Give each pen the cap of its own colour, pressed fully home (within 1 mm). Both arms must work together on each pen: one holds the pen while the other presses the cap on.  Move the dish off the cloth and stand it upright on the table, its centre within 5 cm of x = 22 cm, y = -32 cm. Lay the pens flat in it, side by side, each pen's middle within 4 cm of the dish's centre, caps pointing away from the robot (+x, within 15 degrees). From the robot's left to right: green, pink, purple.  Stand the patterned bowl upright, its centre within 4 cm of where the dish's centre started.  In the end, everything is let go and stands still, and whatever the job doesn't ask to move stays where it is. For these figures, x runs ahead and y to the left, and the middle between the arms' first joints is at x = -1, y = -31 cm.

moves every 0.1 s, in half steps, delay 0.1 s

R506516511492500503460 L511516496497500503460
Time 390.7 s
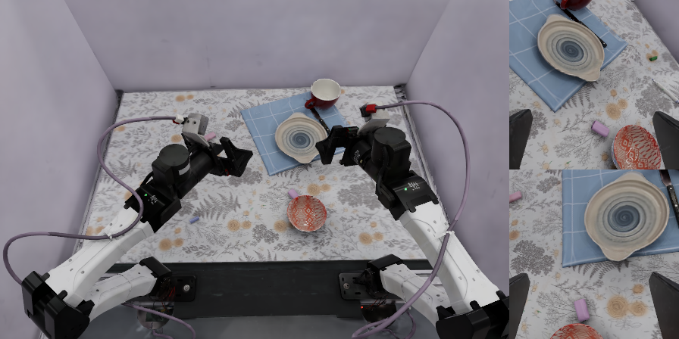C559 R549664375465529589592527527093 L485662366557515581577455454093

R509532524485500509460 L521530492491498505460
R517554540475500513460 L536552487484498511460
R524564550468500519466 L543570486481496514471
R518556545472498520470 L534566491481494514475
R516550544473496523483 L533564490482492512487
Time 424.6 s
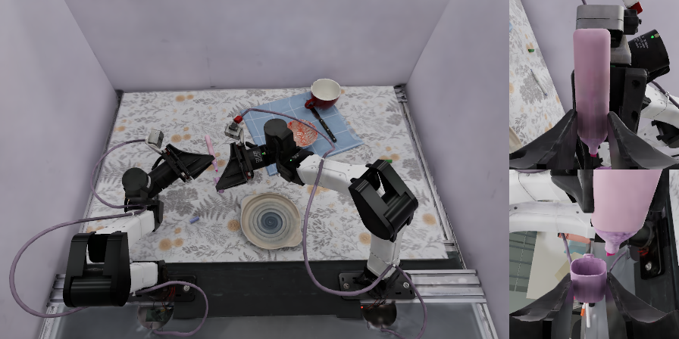C559 R469679351404506471495593535022 L468672367577484562505405470022

R501498509 L498486495506496496490
R500492504 L497488497505498498490
R500494500 L498494499
R501496498
hold
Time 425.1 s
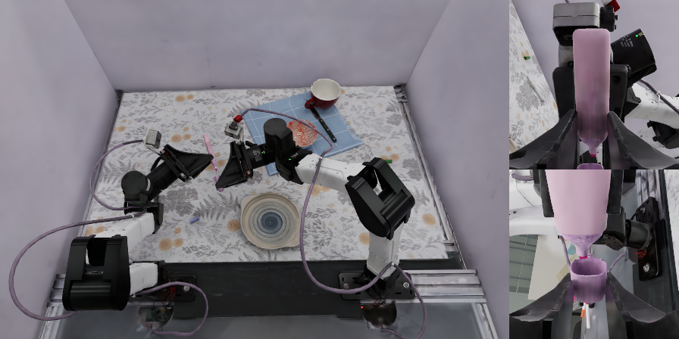C559 R468679352404505471495594535022 L468669366575480563504406466022

L499504502
L500504500
L500504500
L500504500
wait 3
R506498501
R510496502
R506494507
R502494512
R499492513
R496490514
R495492517
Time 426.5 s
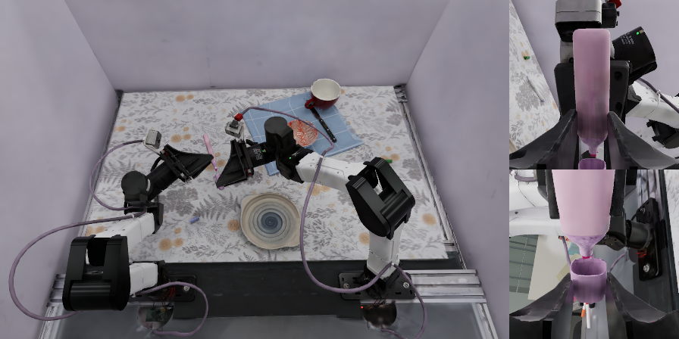C559 R469678353404505471494593535022 L468669366575480563504406466022

R496498520
R494502519
R494510519
R495512517
R496512514
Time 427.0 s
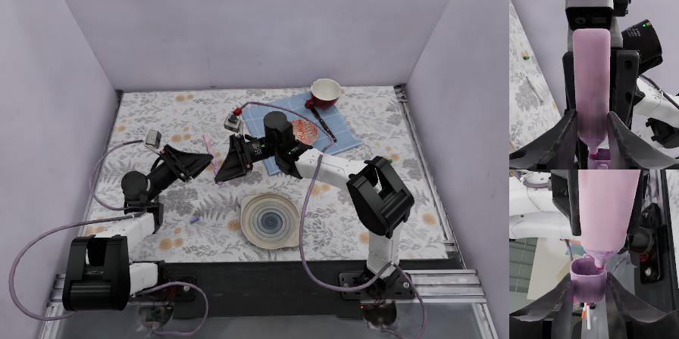C559 R468675355404505471494593536022 L468669366575480563503406467022

R497512512
R498512510
R498512510
R499512508
R498510504
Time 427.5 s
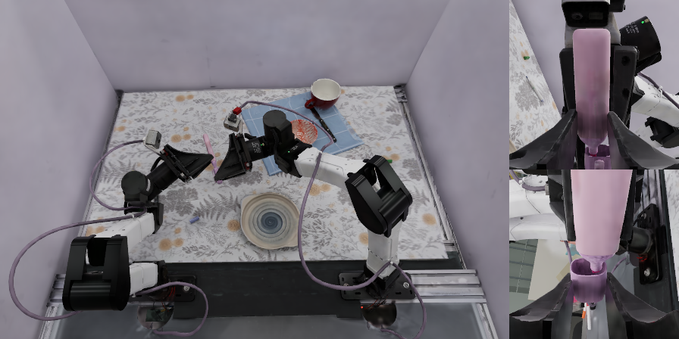C559 R468676356404505472494593535022 L468669366575481563503406467022

R499506502
hold
hold
hold
hold
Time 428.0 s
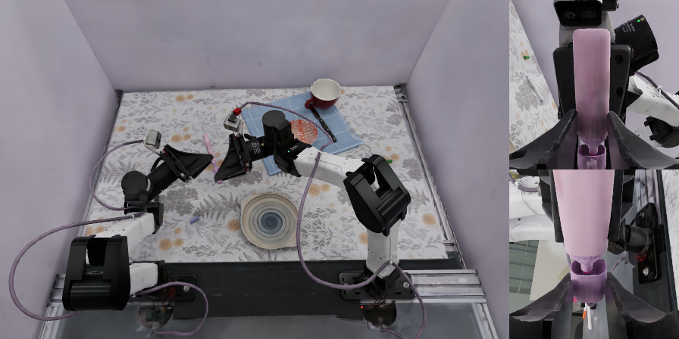C559 R468677357404506472495594534022 L468670366575481563503406467022

hold
R498498504
R496496509
R493492510
R491492507
R499496506
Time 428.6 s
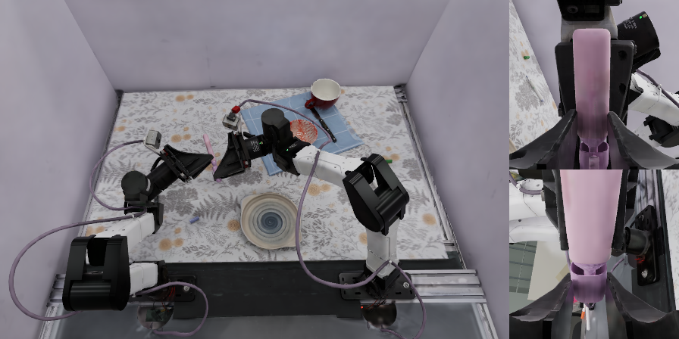C559 R467676358404505471494593535022 L468670366575481563503406467022

R509498508
R501500509
R492504508
R497502512
R505498513
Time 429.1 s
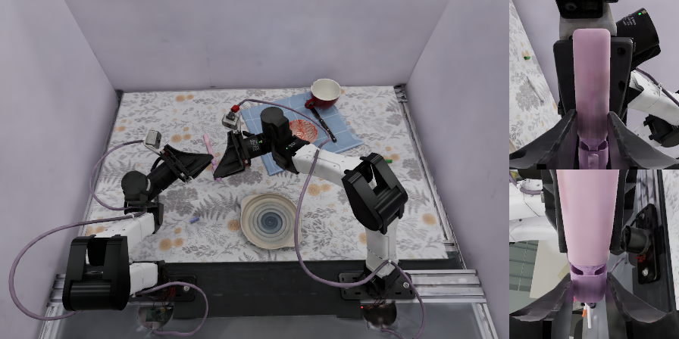C559 R467676358405505470494594535022 L468670366575481563504406467022

R501496509
R492494508
R494494513
R499494513
R496490520
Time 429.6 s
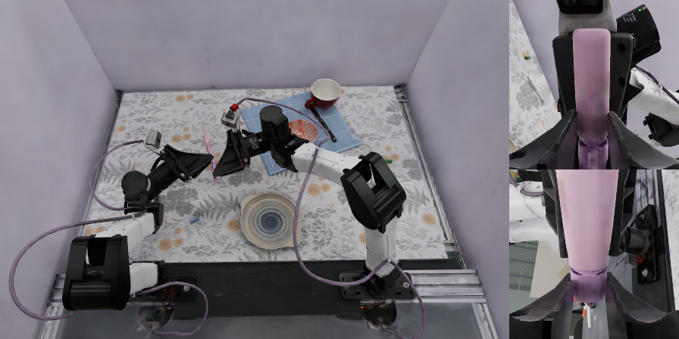C559 R466676359405505470494594535022 L467670366575481563504406467022

R492486529
R486480546
R484474556502506501490
R485474555504510502490 L507500494
R489476545506514502490 L511502490501508503490
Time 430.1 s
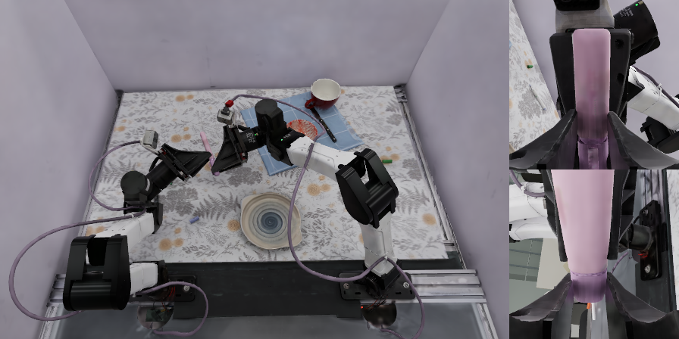C559 R465675362407506465494595532022 L466669368572480567504406467022

R495482537506516502490 L513504486501510503490
R494482534507518503490 L513504486501510503490
R494482534507518503490 L513504486501510503490
R493482536507518503490 L513504486501510503490
R493480536507518503490 L513502486501510503490
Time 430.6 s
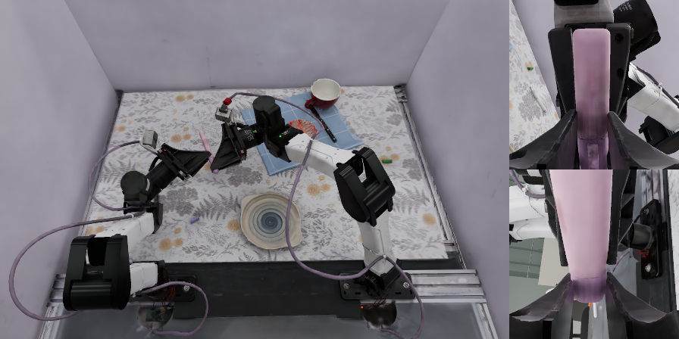C559 R465675363407506463494595531022 L466669368571480567504406467022

R498484525507518505490 L510502487501508503490
R500490515507518505490 L510502487501508503490
R502492510508518506490 L510504487501508503490
R504494506507518505490 L512504488501508503490
R504494506506518502490 L509502489499508502490
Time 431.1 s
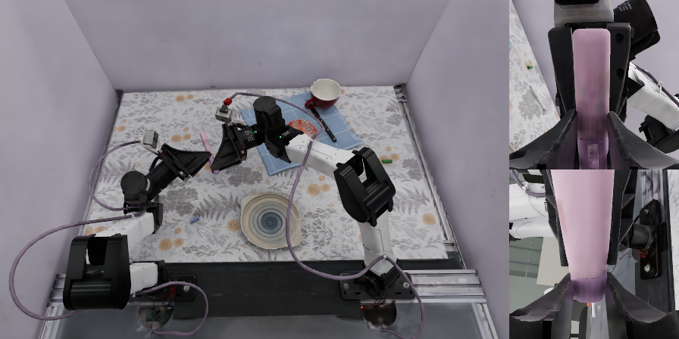C559 R465675362407506463493594532022 L466669368572480566504406467022

R502494505504518502490 L506500492
R501496503504518502490 L502500494
R501498498504518502490
R501498498504518502490
R499498502502516501490 L497498501
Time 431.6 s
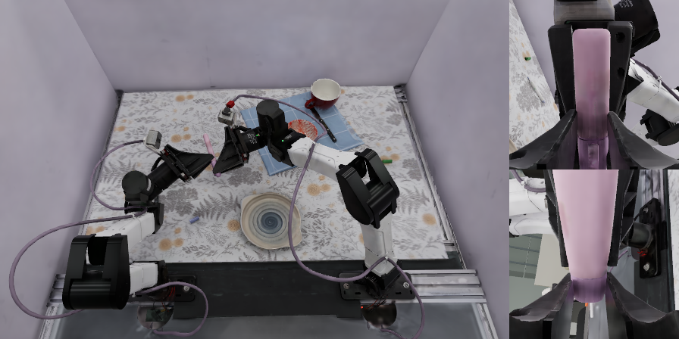C559 R466676361407505464492594533022 L468670366575481563504406467022

R498496504502514501490 L494496504
R498496506503514499490 L493496506
R498496506501514498490 L493496506
R498496506501514498490 L495496507
R498496506501514498490 L496496505
R498496506500512500490 L496496505
